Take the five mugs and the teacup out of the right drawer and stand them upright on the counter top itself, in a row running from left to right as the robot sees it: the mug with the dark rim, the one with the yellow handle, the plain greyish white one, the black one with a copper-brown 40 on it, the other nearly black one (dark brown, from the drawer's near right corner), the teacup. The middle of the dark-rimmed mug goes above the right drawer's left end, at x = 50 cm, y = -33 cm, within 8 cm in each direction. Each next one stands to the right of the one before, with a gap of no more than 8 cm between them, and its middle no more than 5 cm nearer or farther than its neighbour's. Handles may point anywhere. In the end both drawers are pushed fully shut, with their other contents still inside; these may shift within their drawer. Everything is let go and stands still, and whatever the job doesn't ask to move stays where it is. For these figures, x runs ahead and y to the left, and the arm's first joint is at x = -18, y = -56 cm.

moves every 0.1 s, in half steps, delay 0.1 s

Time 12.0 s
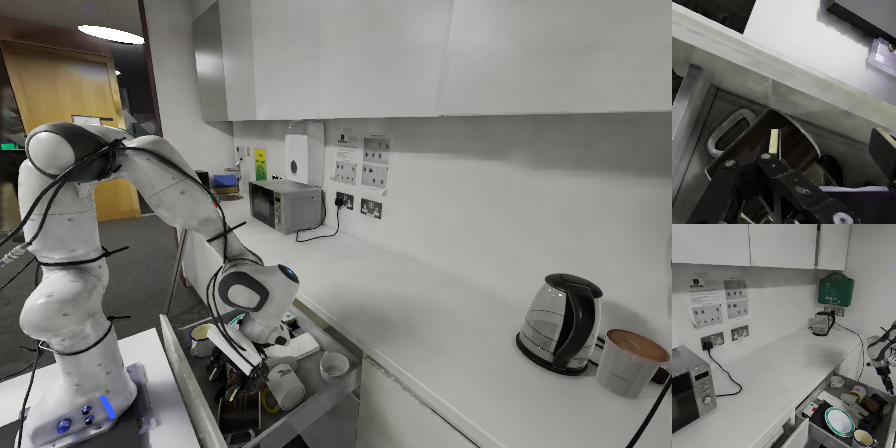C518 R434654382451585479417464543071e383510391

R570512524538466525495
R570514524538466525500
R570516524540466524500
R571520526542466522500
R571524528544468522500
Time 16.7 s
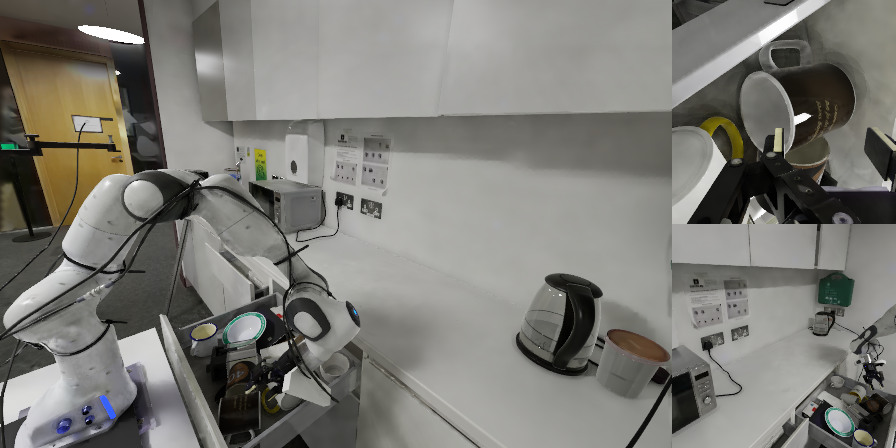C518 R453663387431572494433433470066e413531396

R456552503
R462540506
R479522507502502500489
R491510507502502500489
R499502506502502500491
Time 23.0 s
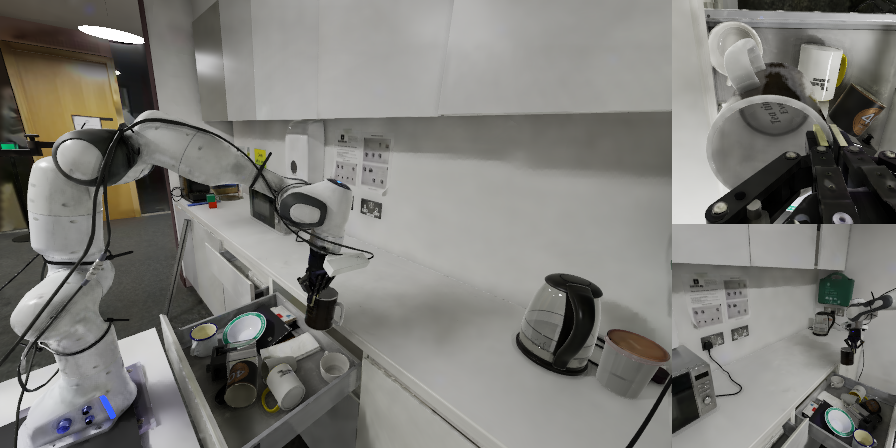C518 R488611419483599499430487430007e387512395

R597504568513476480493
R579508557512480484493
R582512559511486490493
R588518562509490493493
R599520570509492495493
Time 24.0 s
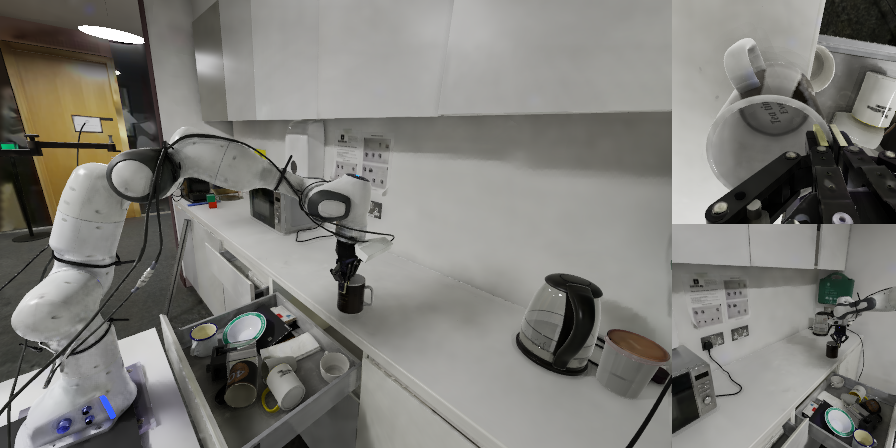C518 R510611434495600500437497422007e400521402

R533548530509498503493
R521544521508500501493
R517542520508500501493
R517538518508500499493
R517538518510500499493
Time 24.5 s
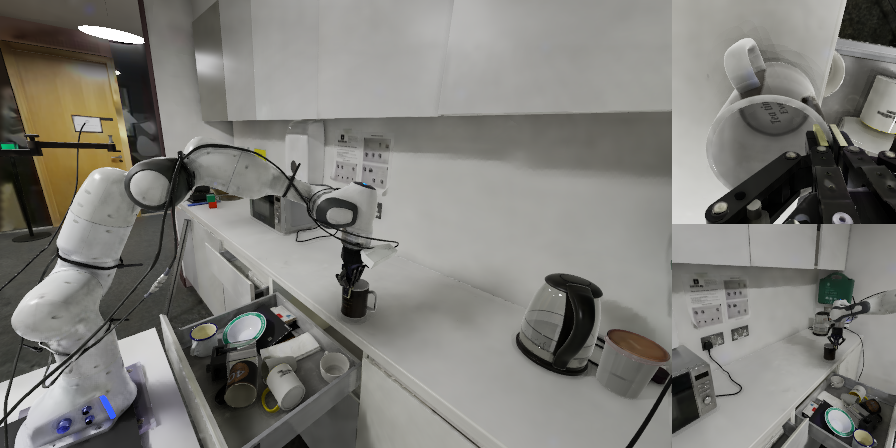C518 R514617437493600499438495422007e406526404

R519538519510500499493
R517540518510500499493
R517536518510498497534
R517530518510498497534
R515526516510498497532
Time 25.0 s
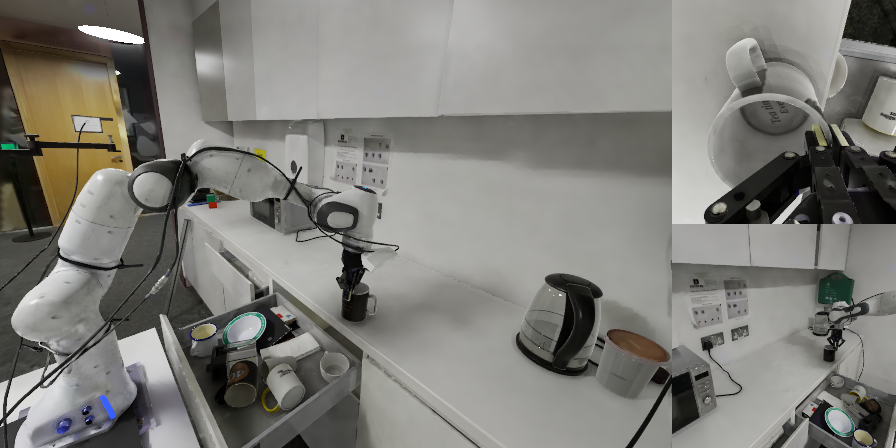C518 R514619437493600499438495422014e406527404

R513526516508498499522
R508528515508498499512
R508530515508498501500
R508530511508498501500
R505528505
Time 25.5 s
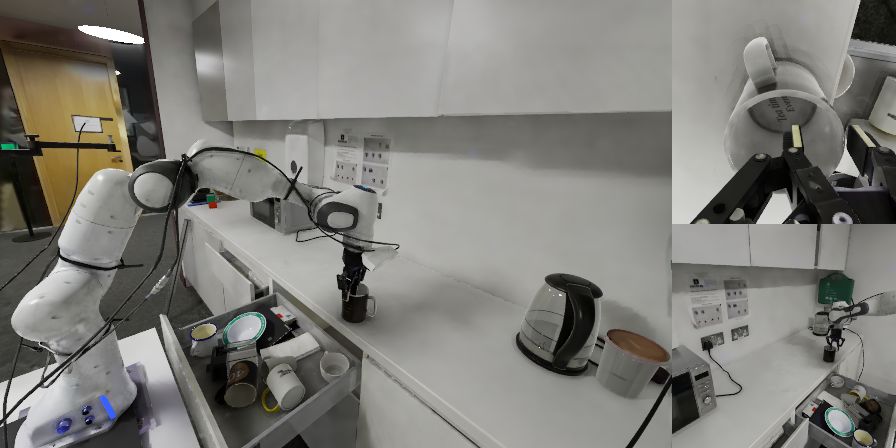C518 R515619439494600501438497422040e407527404

R504520499
R502508498
hold
R498494500
R496494503
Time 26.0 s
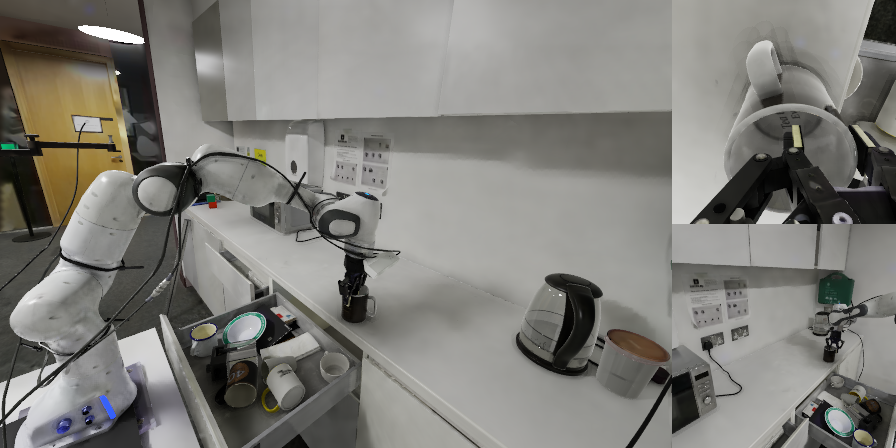C518 R516623439493600504438499421040e408529404

R496470501
R498446500
R498406498
R493376497
R493400495
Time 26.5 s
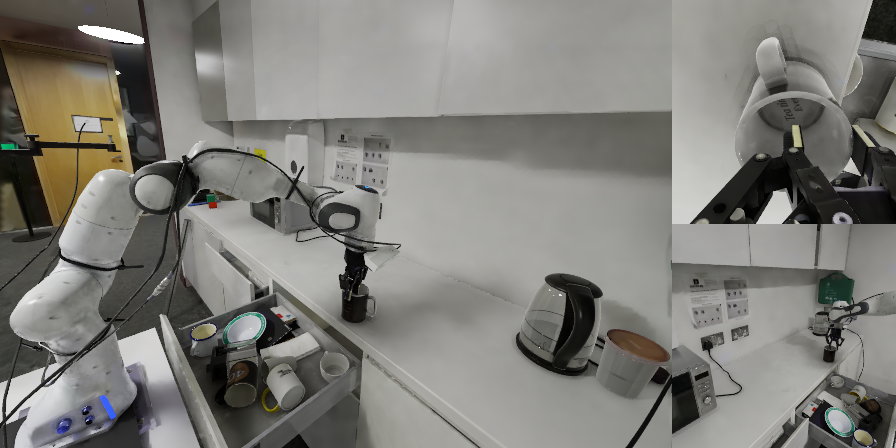C518 R517618439494600504439500421040e408528404

R493436495
R493476493
R495500495495502505500
R495506495495502505500
R497504494494502503500
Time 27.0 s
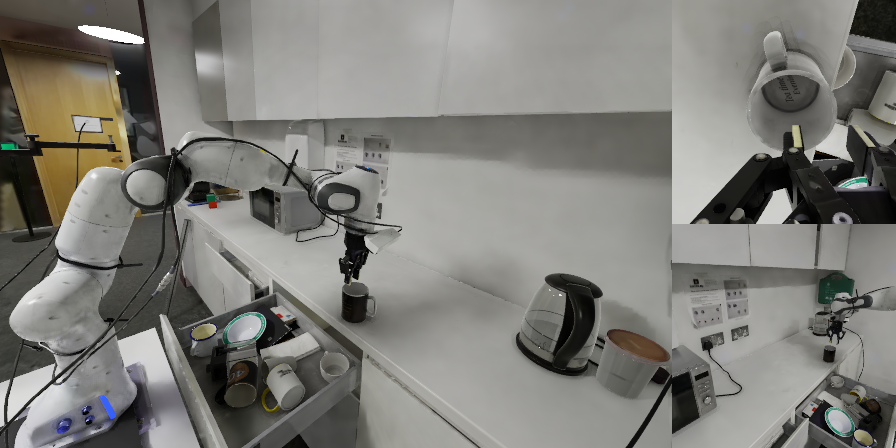C518 R516605440495600505439501421040e405525403

R501502494
R503500495
R504500497
hold
hold
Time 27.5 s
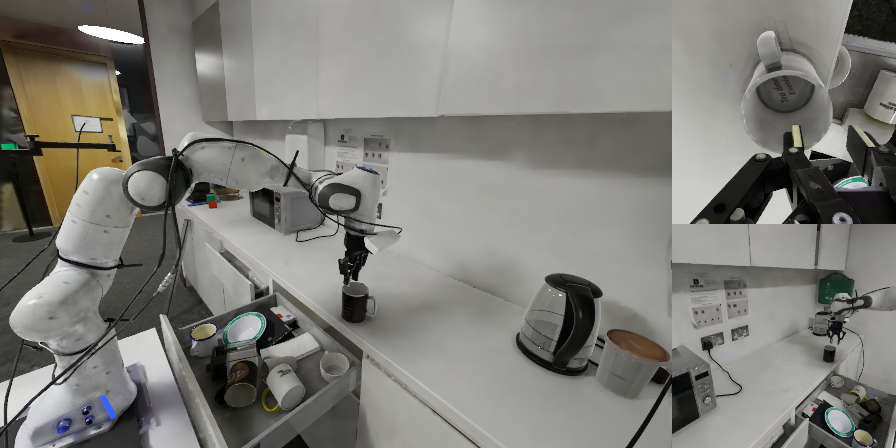C518 R516606439494600504439499421040e405526403

hold
hold
hold
hold
R477486483500508498500
R457474466501514496500
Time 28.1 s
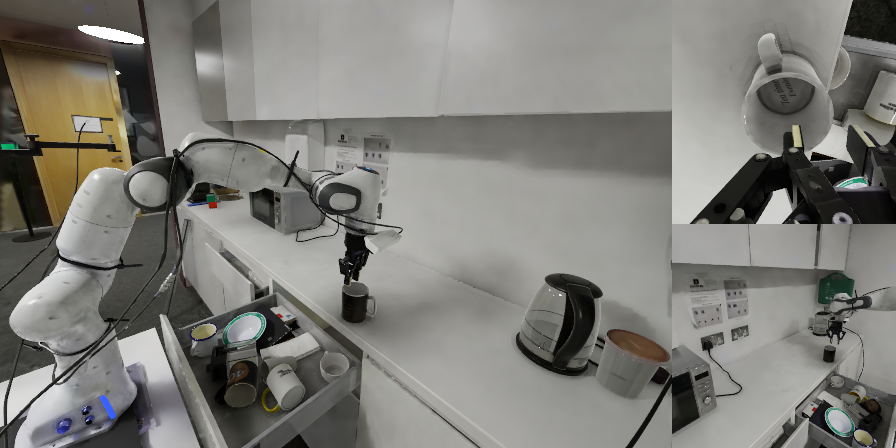C518 R516606439494600503438498421040e405525403

R455474466501514496500
R443500458503514493500
R437530455503516491500
R428558450503516491500
R435552457501512492500
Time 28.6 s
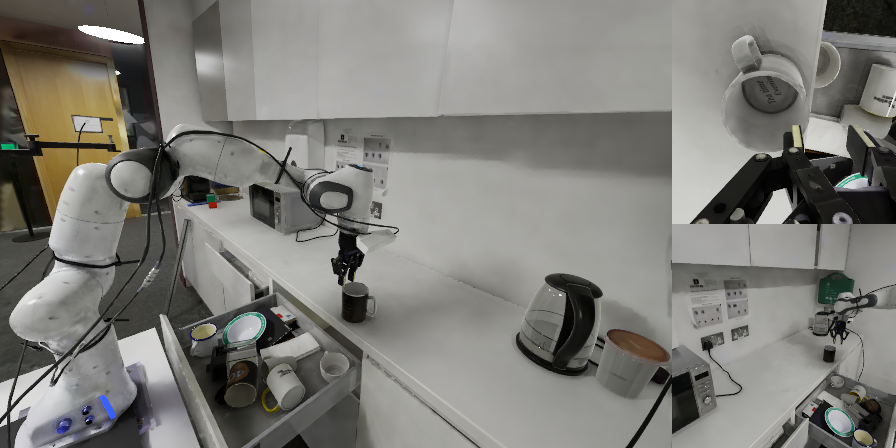C518 R511605435496600503432500427040e400521400

R437560459503514491500
R440564460503516491500
R440574460502518490500
R448558465503514491500
R451562469503514491500
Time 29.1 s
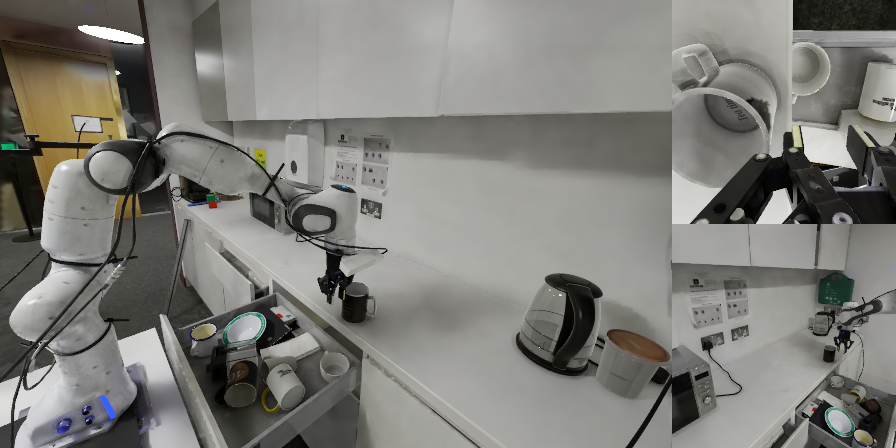C518 R504619429499600504425502433040e394517398

R453564471505514491500
R453576471504516489500
R460558474505514491500
R462562477505516491500
R466566479507518491500
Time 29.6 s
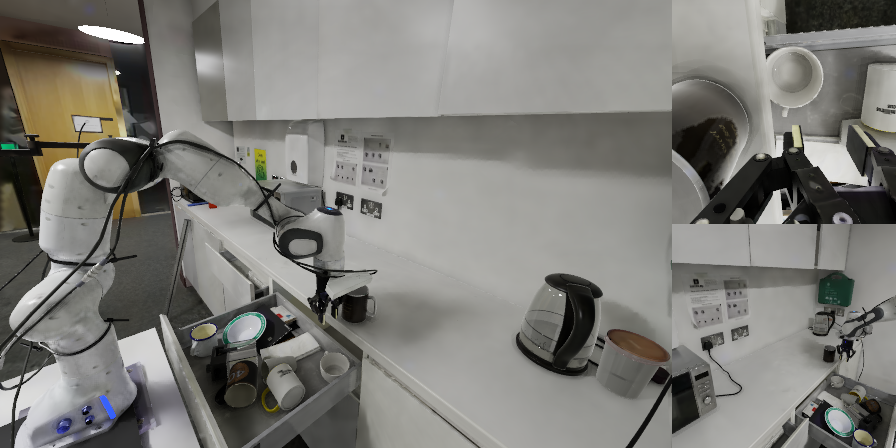C518 R499632426503600503421504439040e393516398

R469578480507520491500
R473566482505516493500
R479572483505516493500
R484578486507518491500
R486584488507518491500
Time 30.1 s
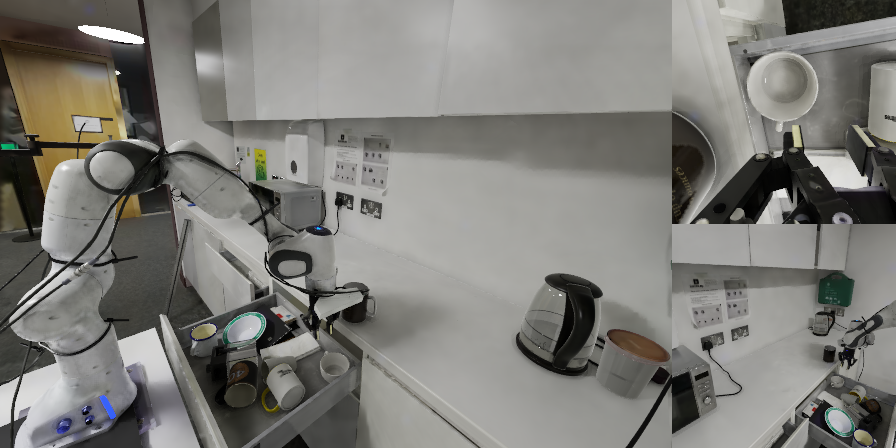C518 R496645424507600504416508446040e395517399

R486572488505516493500
R487564492503512493500
R491552495503510495500
R491546497503508495500
R493538497503506495500
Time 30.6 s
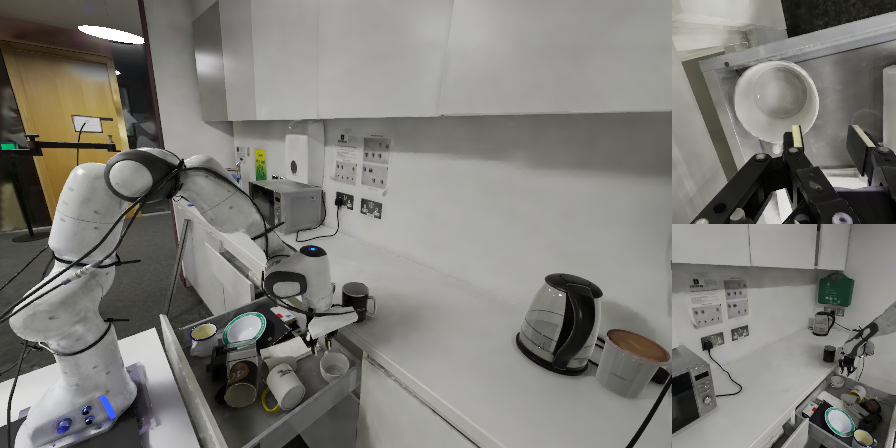C518 R495659423509599505413510452040e401521401

R493532495503506495500
R495526493503506495500
R495522493503504495500
R495518493503504495500
R495518493503504495500
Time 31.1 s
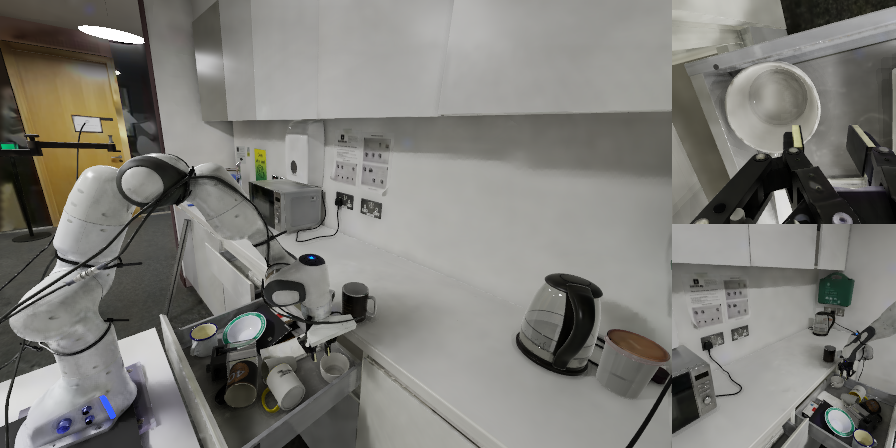C518 R495664424509599505412511453040e404524402

R497518490503504495500
R497514490503504495500
R496508488503504495500
R496502488503504495500
R496498488504504497500
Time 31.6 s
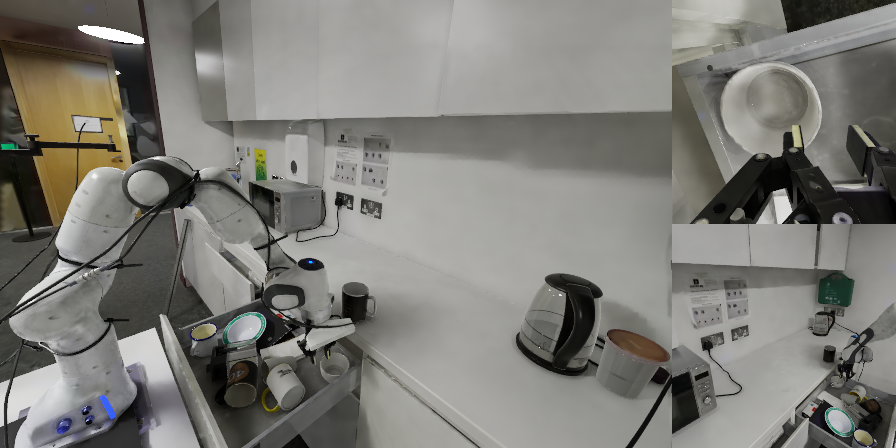C518 R495668424510599505412511454040e405525403

R496496488
R497496490
R497496490
R493498493
R491498495
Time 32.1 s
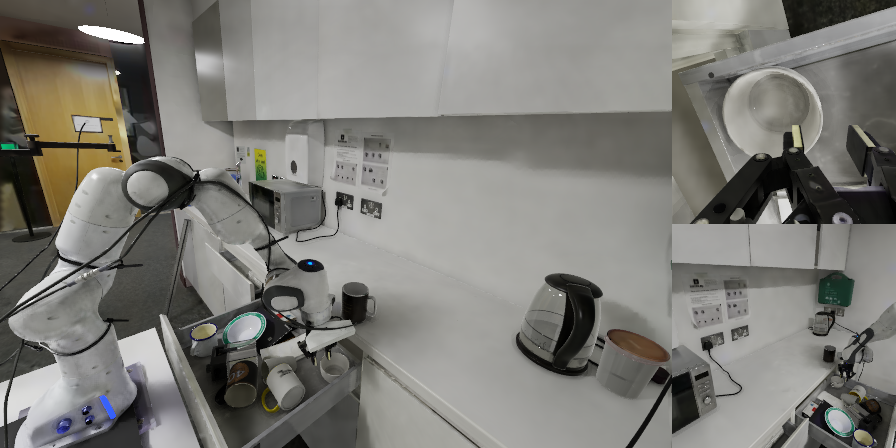C518 R495668423511599506411512456040e406525402

R491496497
R494494499
R496492501
R498492500
R498494500
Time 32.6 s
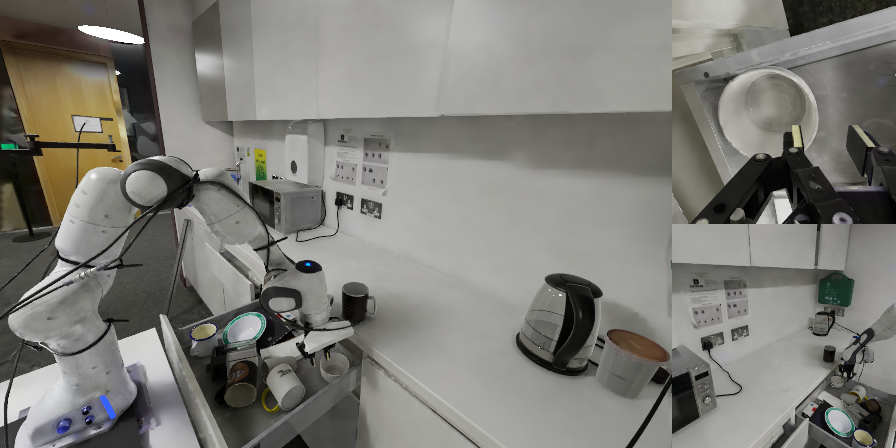C518 R494668423511599506411513456040e405525402

R498498498
hold
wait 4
R506524501
R511548504
R515568506500500502500
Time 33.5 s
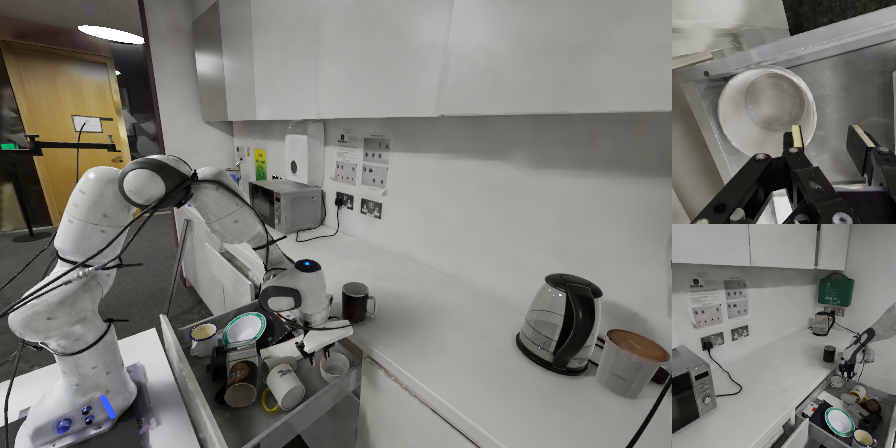C518 R494668423511599507411513455040e405525402

R523582507
R527578508
R531570507
R529548508500500500484
R527530508500500500484
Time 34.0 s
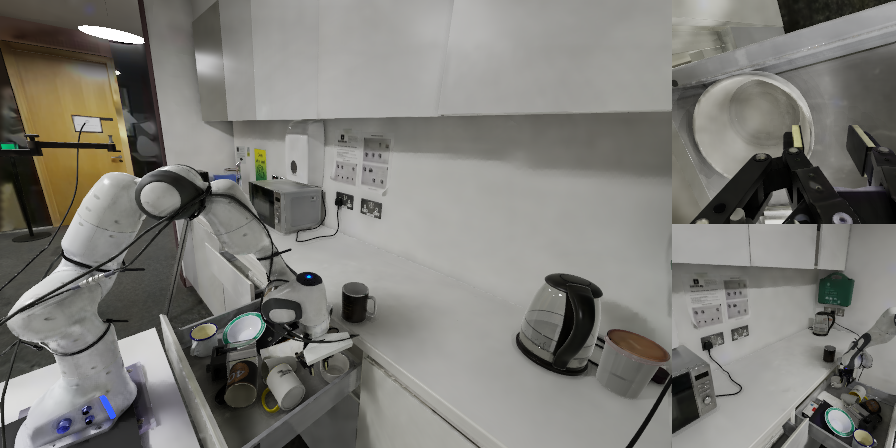C518 R493678423509599506411511455039e411530403

R525518506500500498487
R521512507
R517512506
R517512506
R513512504
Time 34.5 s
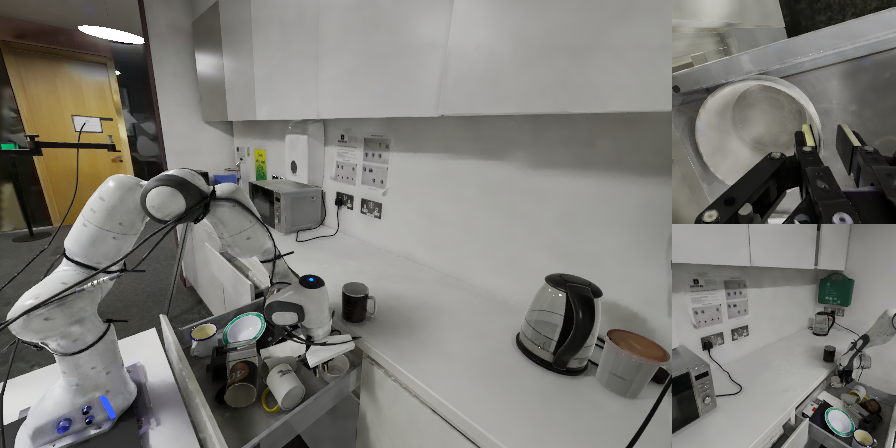C518 R495680423510599506411512455024e413532403

R510512502
R507508503
R502504502
hold
R500496500500500500476
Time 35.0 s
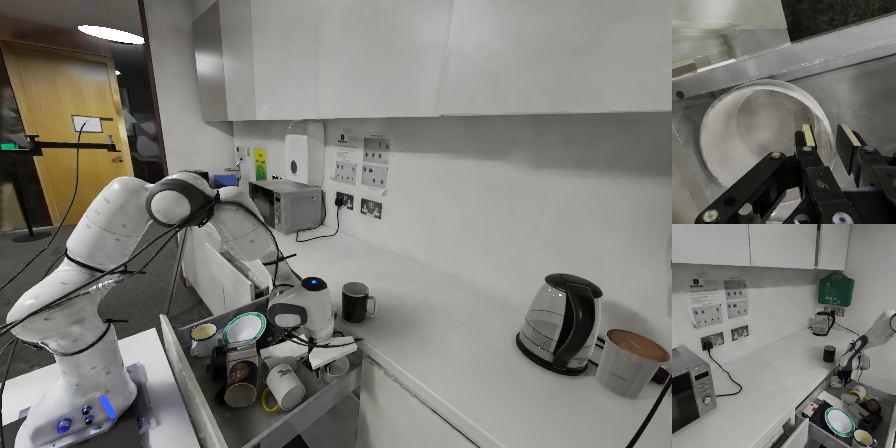C518 R497682424510599506411512455024e414534404

R498496500500500500476
R498496500500500500479
R498496500500500500490
R500496498500500500495
R499496496500500500495
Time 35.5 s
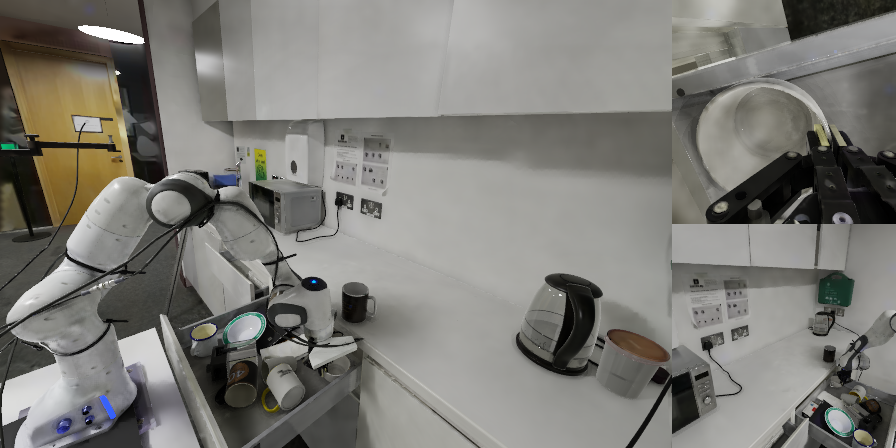C518 R497682424510599507411512455006e414534404

R499496496500500500495
R499496496
R500496498
R500496498
R500496498
R493484495
R487472494
R470446488
R451424483
R432394478
R420372476
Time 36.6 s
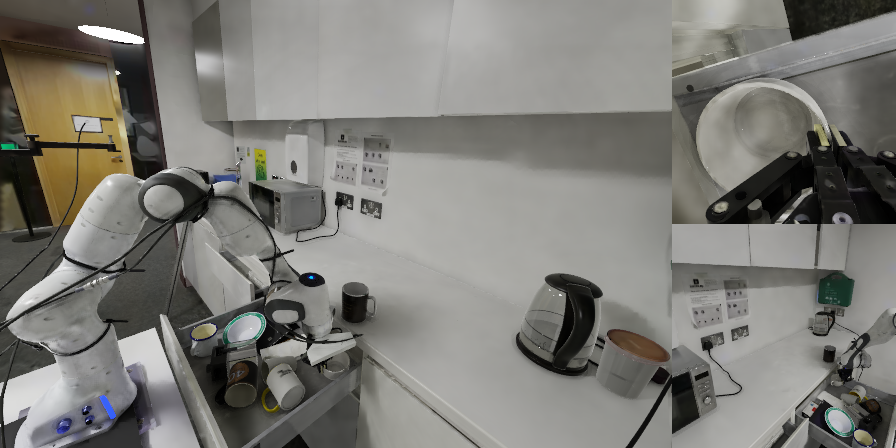C518 R496676423511599507411513456006e410530402

R426352477
R437338481
R452380487
R462426491
R469472495
